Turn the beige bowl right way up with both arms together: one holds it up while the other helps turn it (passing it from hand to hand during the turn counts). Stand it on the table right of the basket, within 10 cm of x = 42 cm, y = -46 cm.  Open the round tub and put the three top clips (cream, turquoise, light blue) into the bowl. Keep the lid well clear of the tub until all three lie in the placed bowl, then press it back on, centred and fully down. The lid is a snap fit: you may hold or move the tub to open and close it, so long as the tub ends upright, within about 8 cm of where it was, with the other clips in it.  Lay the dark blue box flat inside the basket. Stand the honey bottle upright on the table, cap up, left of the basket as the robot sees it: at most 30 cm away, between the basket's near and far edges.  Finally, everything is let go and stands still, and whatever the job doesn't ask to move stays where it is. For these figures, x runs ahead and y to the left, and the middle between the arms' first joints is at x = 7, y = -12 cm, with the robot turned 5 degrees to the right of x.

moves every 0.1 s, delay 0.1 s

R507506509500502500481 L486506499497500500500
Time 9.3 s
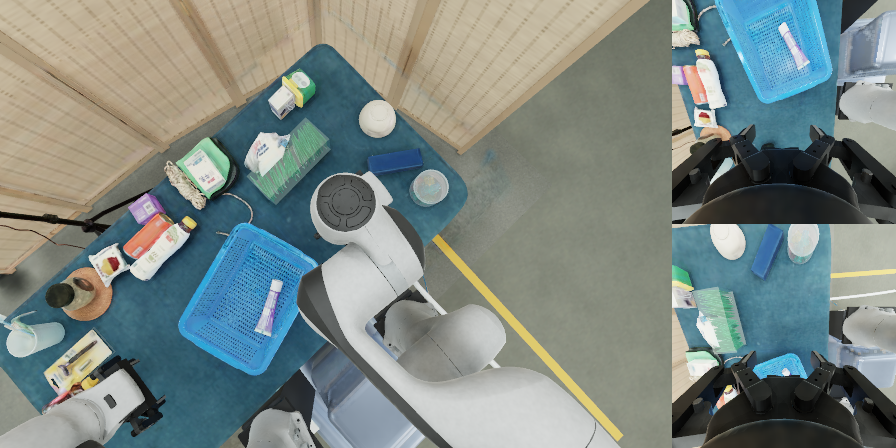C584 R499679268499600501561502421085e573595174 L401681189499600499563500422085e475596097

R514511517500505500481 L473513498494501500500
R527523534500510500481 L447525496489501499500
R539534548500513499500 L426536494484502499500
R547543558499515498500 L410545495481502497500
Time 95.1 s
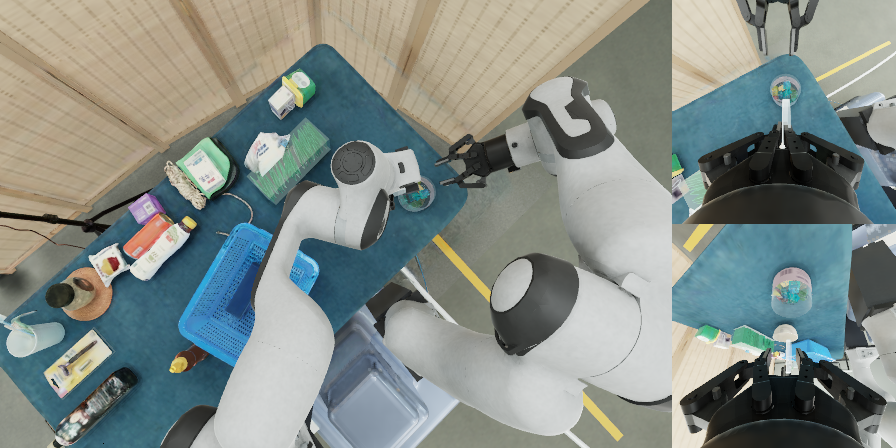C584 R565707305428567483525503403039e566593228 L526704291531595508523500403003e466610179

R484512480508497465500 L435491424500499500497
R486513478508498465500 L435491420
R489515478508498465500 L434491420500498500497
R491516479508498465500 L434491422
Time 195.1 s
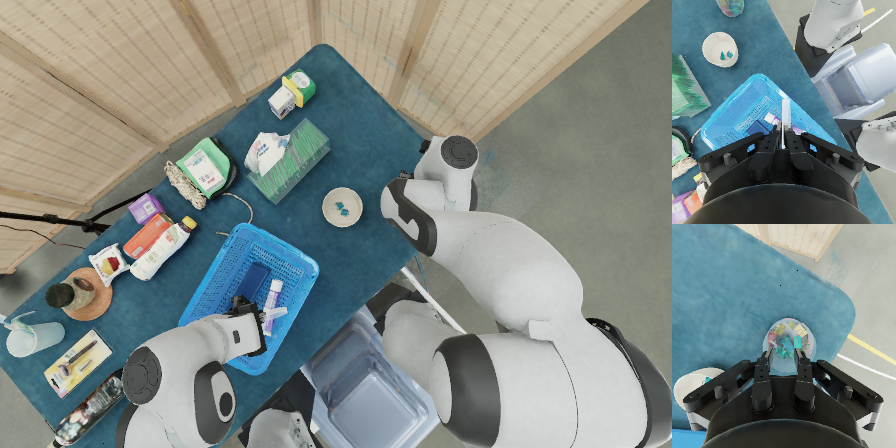C584 R556733300503600501594498467020e550589217 L455697218526596506524500403003e458590106

R504499500508495488500
R505499499508495488500
R506499498508495488500
R507499498509495488500
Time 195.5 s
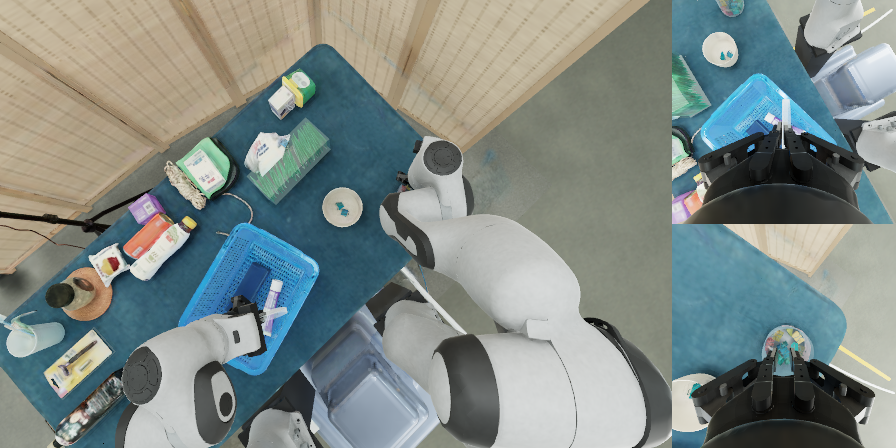C584 R557733302512599506595490472020e550589217 L455697218526596506524500403003e458590106

R507499498509496488500
R506500498508496489500
R506505498506497493500
R505510499504498496500
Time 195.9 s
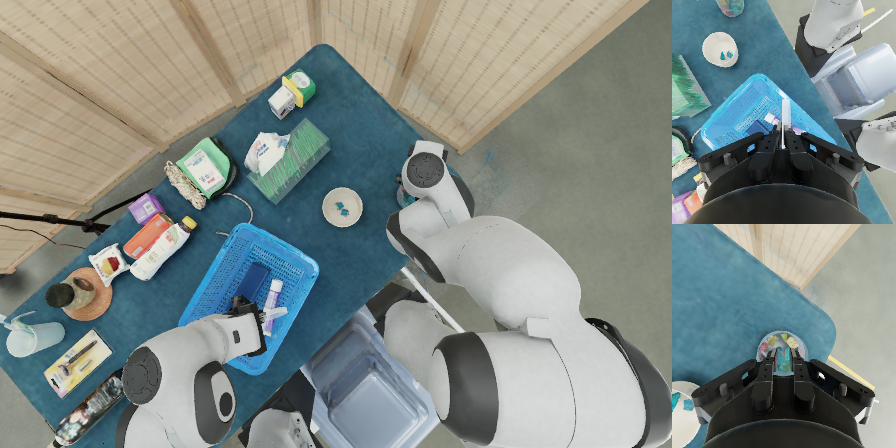C584 R559733302523596513595480476020e550589218 L455697218526596506524500403003e458590106

R504515499503500499500
R502518500
R500518503
R498514504
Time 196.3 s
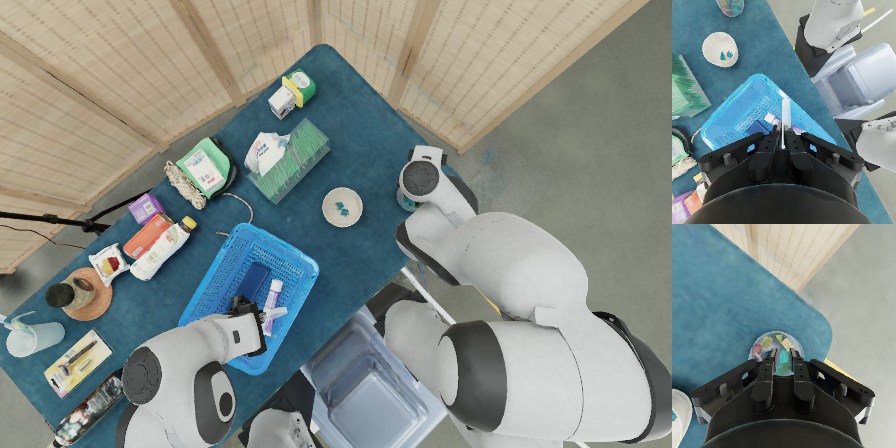C584 R561736301527595515594477476020e553590221 L455697218526596506524500403003e458590106

R498512505
R499511505
R500511504
R501511503
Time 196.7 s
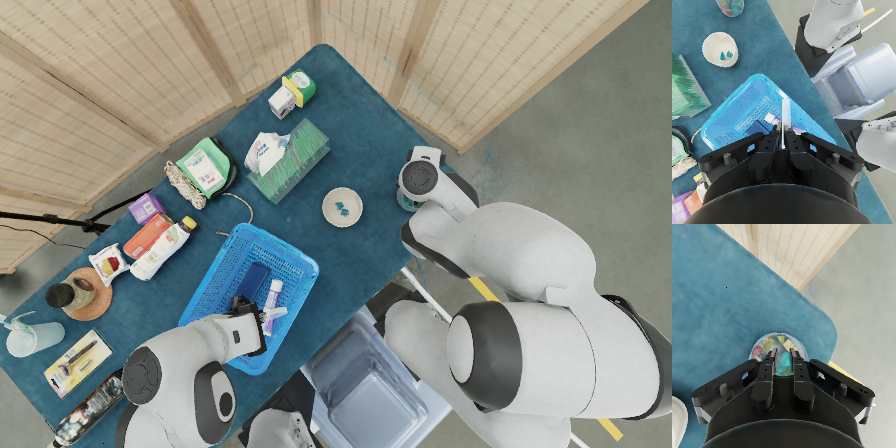C584 R561739302526595515595478476020e556591225 L455697218526596506524500403003e458590106

R501510502
R501507502
R500504502
R500502502
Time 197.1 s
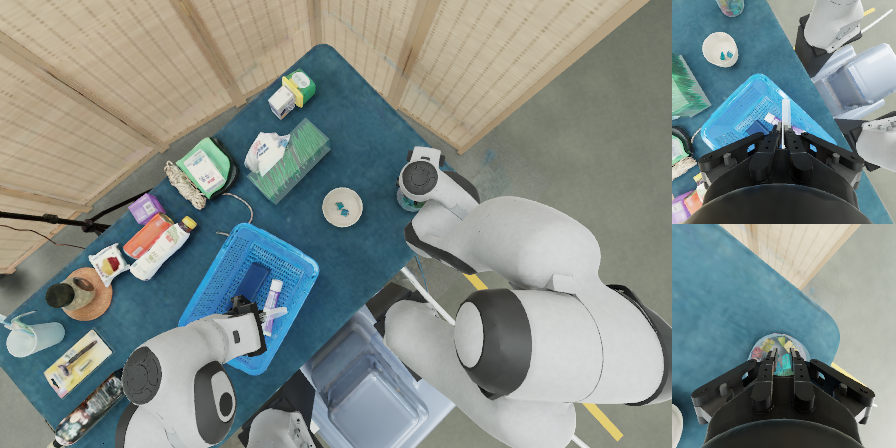C584 R561741303525596514595478476020e558592228 L455697218526596506524500403003e458590106

hold
hold
hold
hold
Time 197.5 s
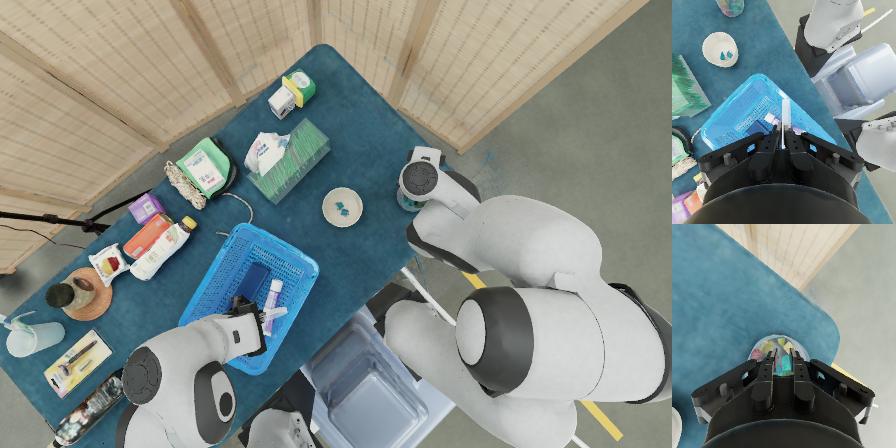C584 R562741303526595515594478475020e558592228 L455697218526596506524500403003e458590106

R498501500
R498501500
hold
hold
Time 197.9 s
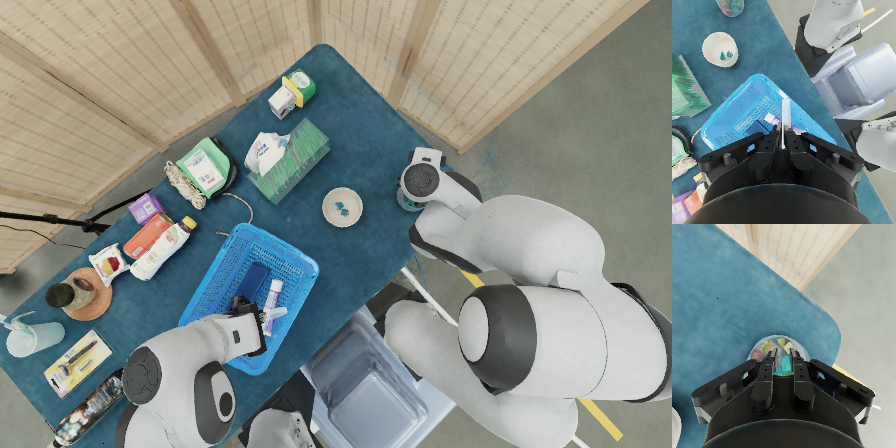C584 R562742303525595516595479475020e559592229 L455697218526596506524500403003e458590106

hold
hold
hold
hold
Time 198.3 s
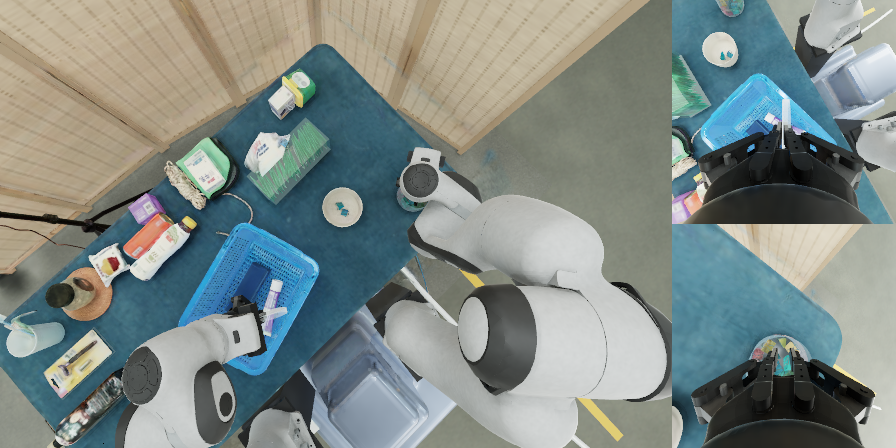C584 R561742303525596516595480475020e558592228 L455697218526596506524500403003e458590106

hold
R498489498
R495478496
R496474495499497500530
R499470494499494500530
R506474493497488501529
R509479492495482502517
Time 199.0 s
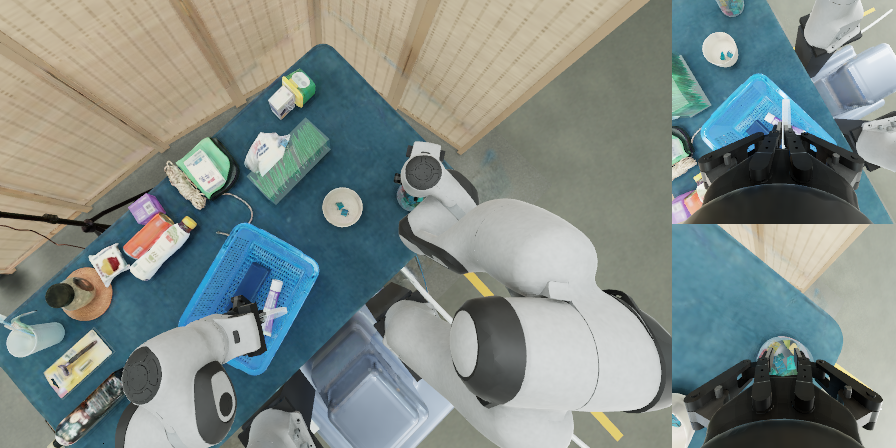C584 R559738305521597515596482479039e556591226 L455697218526596506524500403003e458590106

R511484494494478504500
R512488496493476505500
R512491497493476506500
R511492499492476506500
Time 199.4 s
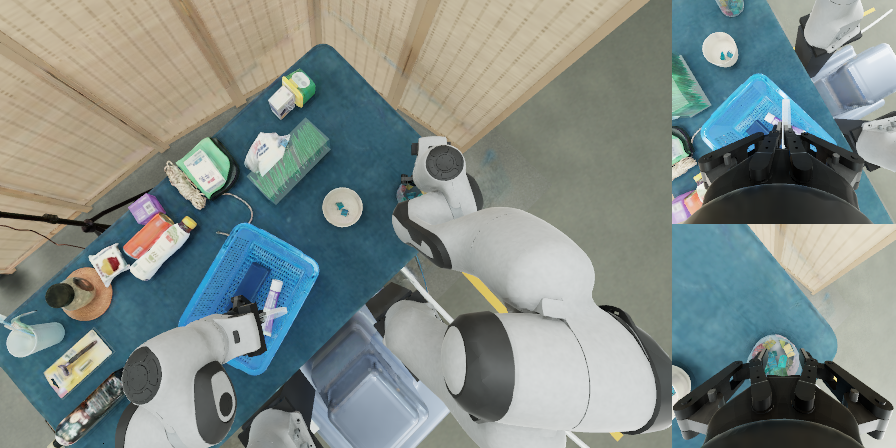C584 R563735305512599511599487505050e554590222 L455697218526596506524500403003e458590106

R510492500492475506500
R508492502491475506500
R506494502491477507500
R504496503491479507500
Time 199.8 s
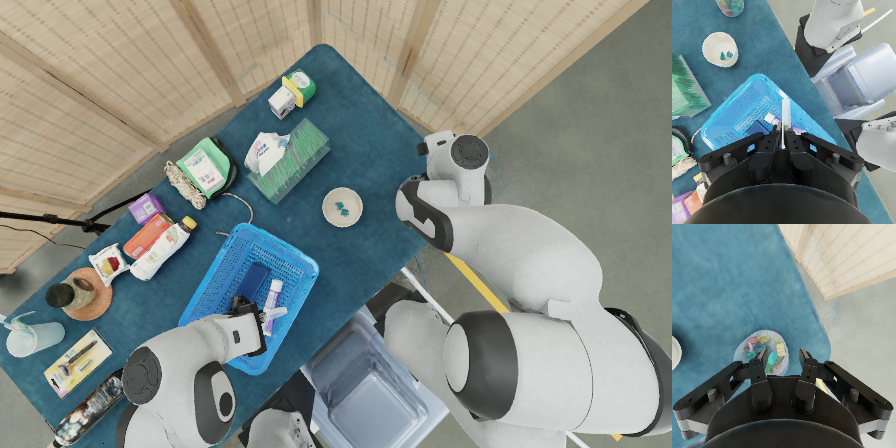C584 R567733306506600506595493530050e555590222 L455697218526596506524500403003e458590106

R500505502493485506500
R496513501495491505500
R493523499497496505500
R493526498497497504500
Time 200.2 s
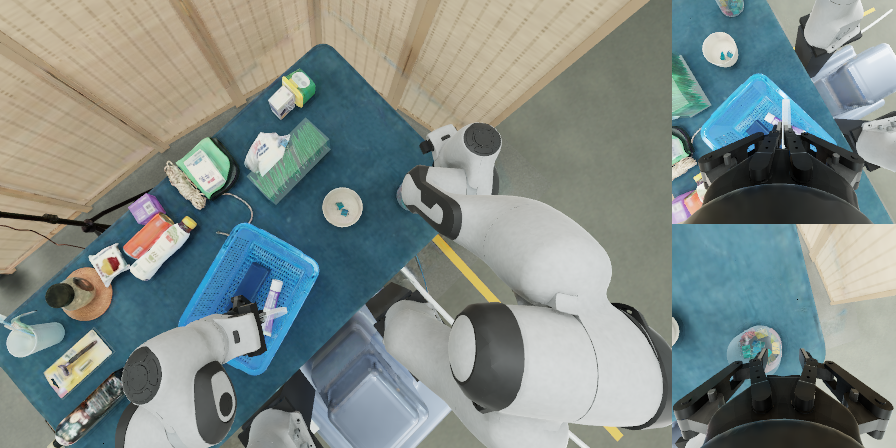C584 R569734307503600501591497540050e556590224 L455697218526596506524500403003e458590106

R495525499499498503500
R498518501500498502500
R499515501
R500512501
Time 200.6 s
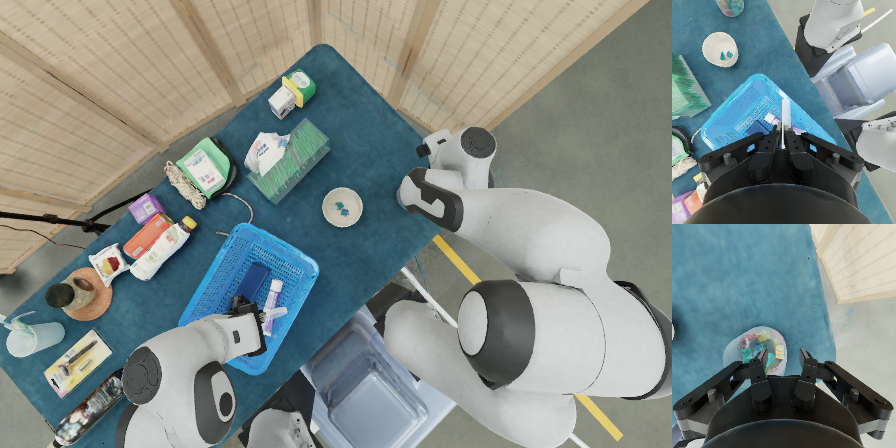C584 R568740306500600500591500541050e559592230 L455697218526596506524500403003e458590106

R500511501
R499511501
R499511501
R499511501
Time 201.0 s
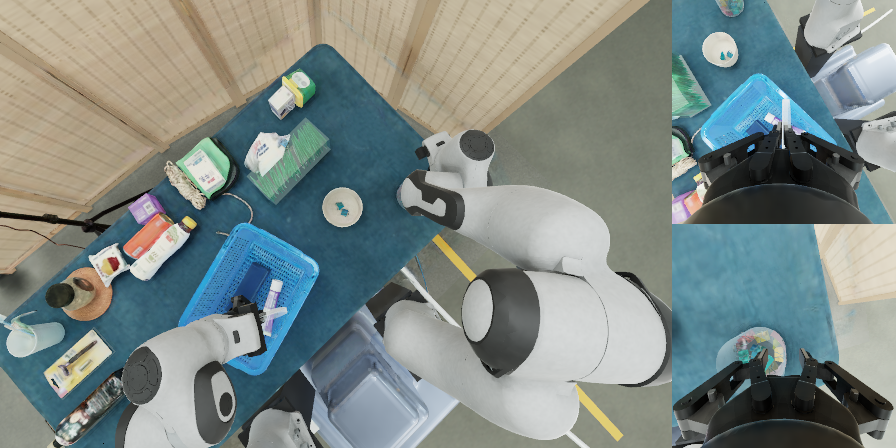C584 R568744306500600500591500542050e561594233 L455697218526596506524500403003e458590106

R499509501
R499506501
R499504501
R499502501
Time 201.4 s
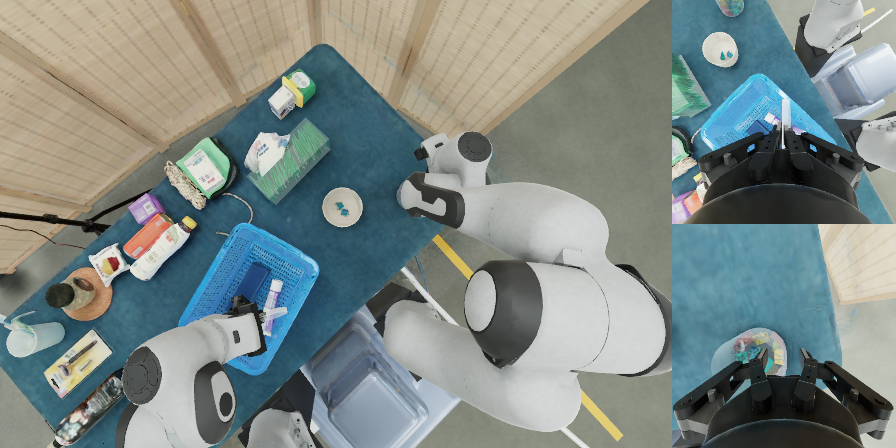C584 R568746306499600500591501542050e562595235 L455697218526596506524500403003e458590106

hold
hold
hold
hold
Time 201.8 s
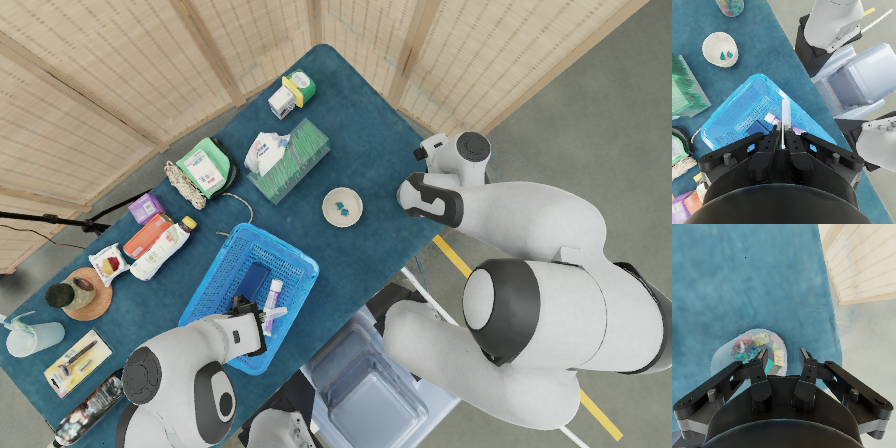C584 R567746307500600500591500542050e562595235 L455697218526596506524500403003e458590106

hold
hold
R500502499
R499503499
R499505499
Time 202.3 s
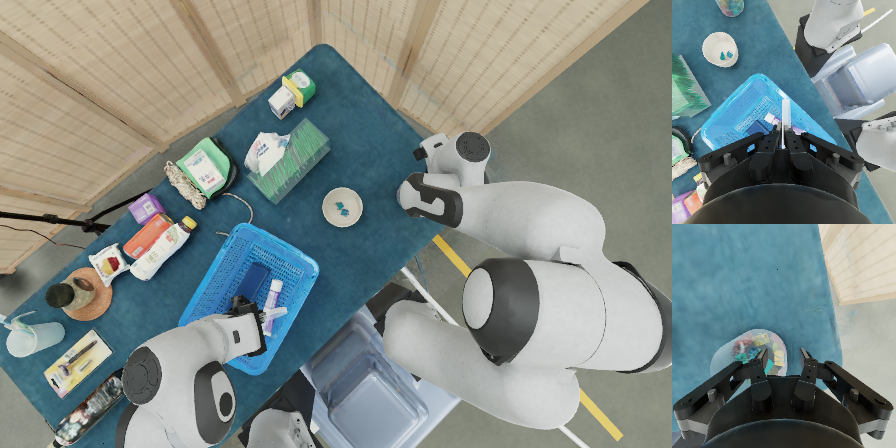C584 R567746307500600500591500542050e562595235 L455697218526596506524500403003e458590106

R499506499
R500507499
R500506500
R501505500
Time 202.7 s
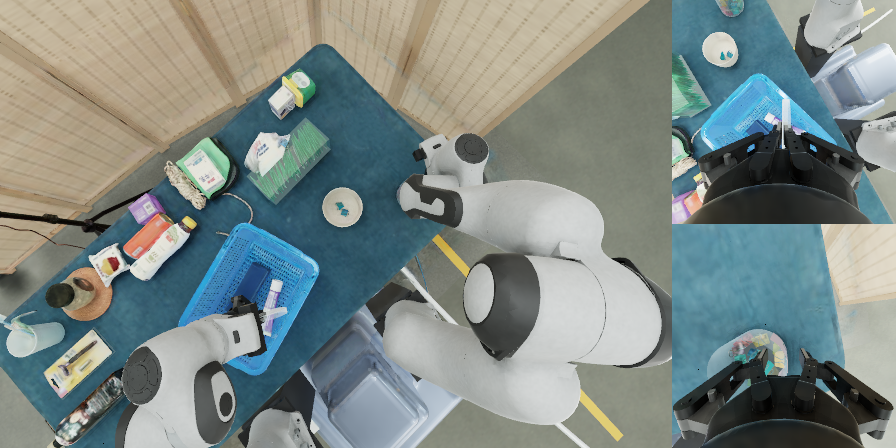C584 R567748306500600500591500542050e562596237 L455697218526596506524500403003e458590106

R502503502
R503502503
R504502504
R504501504
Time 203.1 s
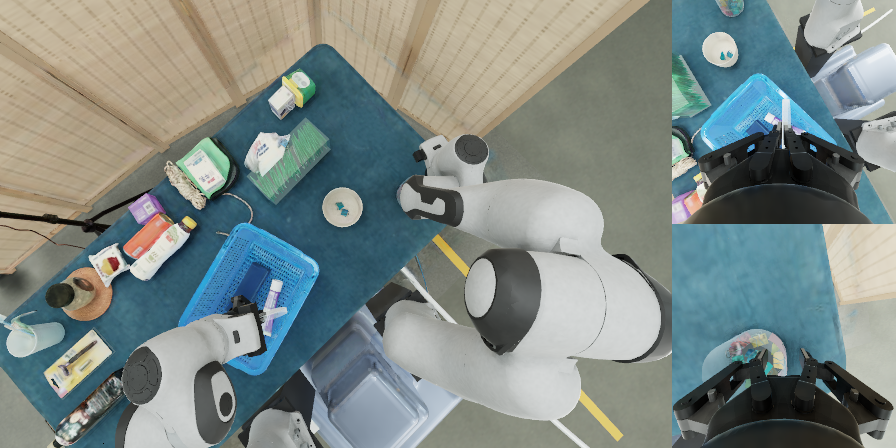C584 R568749306500600500591500542050e563596238 L455697218526596506524500403003e458590106

R504501503
R503500503
R503500502
R502499502
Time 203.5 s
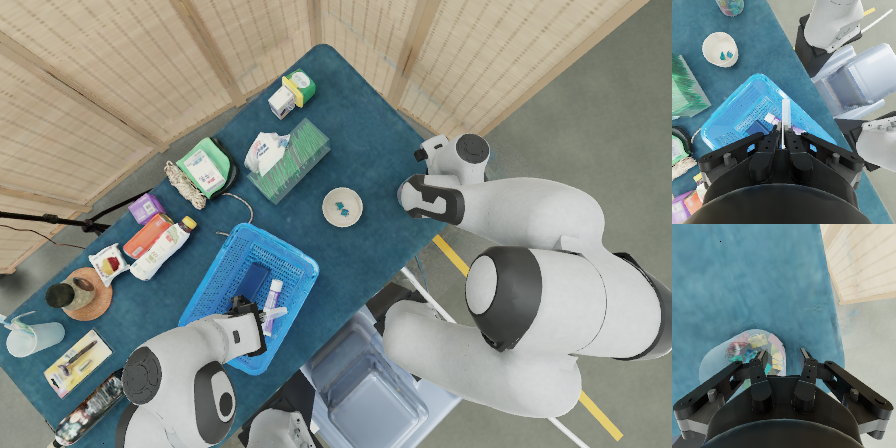C584 R569750307500600500591500542050e564597238 L455697218526596506524500403003e458590106

R502499502
R502499502
R502499501
R502500501
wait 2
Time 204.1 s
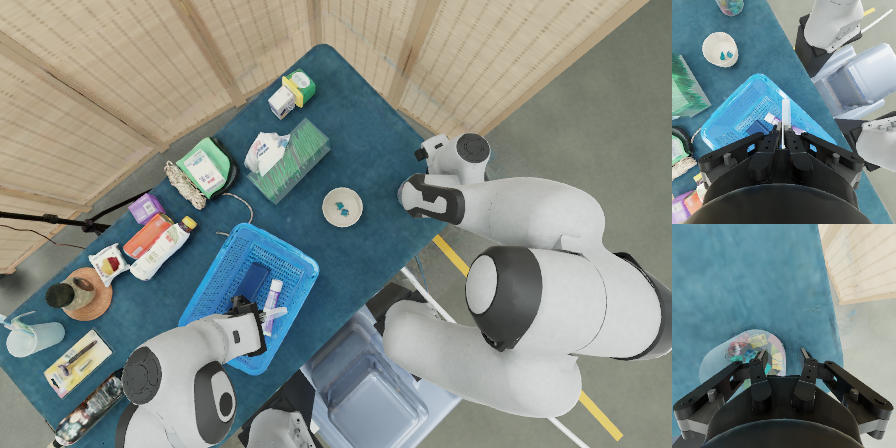C584 R569749308500600501591500542050e564597238 L455697218526596506524500403003e458590106

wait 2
R499500500
R498499500
R498499501
R498499501
R499500501
R501500501
R502500500
R504500498
R505500497
R505500496
R505500495
R505500495
